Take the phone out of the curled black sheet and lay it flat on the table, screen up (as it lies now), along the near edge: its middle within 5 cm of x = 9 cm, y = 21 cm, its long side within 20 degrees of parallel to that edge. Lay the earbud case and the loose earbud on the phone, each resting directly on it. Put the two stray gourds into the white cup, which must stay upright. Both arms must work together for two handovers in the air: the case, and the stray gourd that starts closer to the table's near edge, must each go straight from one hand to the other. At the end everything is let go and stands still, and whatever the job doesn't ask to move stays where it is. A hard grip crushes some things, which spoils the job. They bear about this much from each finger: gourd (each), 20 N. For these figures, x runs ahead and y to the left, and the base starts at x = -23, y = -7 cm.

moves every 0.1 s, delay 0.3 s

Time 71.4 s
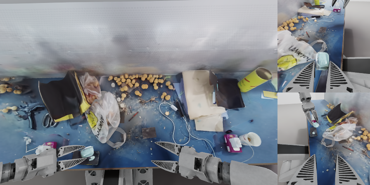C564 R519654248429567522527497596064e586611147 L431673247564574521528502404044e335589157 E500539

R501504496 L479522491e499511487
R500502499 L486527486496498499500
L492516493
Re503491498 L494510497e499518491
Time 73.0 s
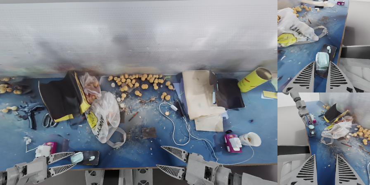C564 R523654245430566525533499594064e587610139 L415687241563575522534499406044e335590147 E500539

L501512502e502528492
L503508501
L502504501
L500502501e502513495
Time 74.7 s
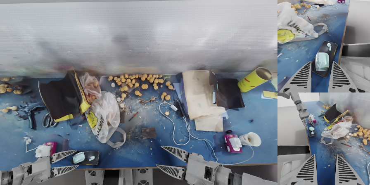C564 R523654245430566525533499594064e587610139 L415692241563574523535499406063e336602143 E500539

L491474484e497493481
L492471479e498494476
L493471476
L494472475
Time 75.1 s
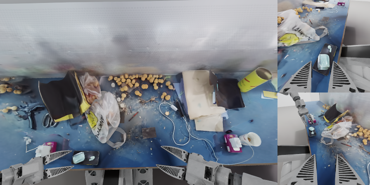C564 R523654245430566525533499594064e587610139 L412683240563574524535501406063e335599140 E500539

L497480480
L499488486
L499495493e499491495
L500500497e499492498
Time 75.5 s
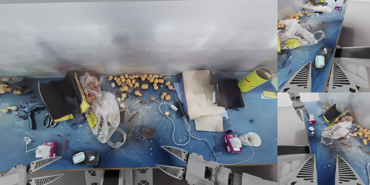C564 R523654245430566525533499594064e587610139 L409670234562575524535501406063e335597131 E500539

L499503498
hold
hold
hold
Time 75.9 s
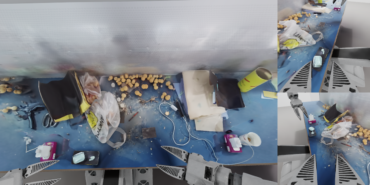C564 R523654245430566525533499594064e587610139 L409667230563575522535499406063e335594129 E500539

hold
hold
hold
hold
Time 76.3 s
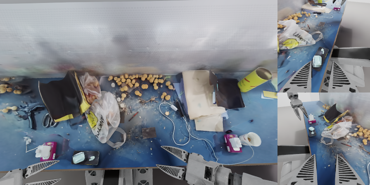C564 R523654245430566525533499594064e587610139 L409668230563575522535499406063e335594129 E500539

hold
hold
hold
hold
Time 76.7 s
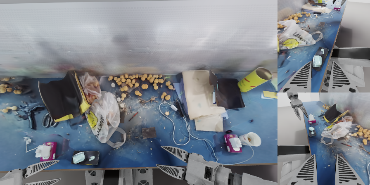C564 R523654245430566525533499594064e587610139 L409668230563575522535499406063e335594129 E500539

hold
hold
hold
hold
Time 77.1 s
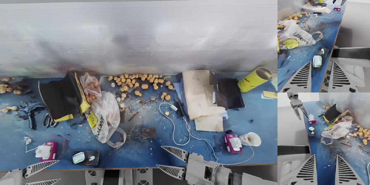C564 R523654245430566525533499594064e587610139 L409668230563575522535499406063e335594129 E500539

done
